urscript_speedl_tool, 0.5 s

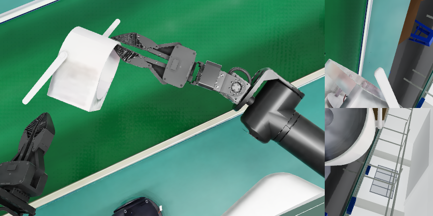R -94 756 340, -93 -9 36, 37 -31 88, 4. L -241 808 193, 18 31 93, 89 -45 -2, 0. Camera 1055, 0 97 26, 100 0 0

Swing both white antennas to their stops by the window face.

speedl(in_tool([-0.042, -0.007, -0.005, -0.01, 0.00, 1.18]), a=5) # right
rq_move(255) # right
speedl(in_tool([-0.033, 0.002, 0.087, -0.33, 0.24, 0.05]), a=5) # left
rq_move(255) # left
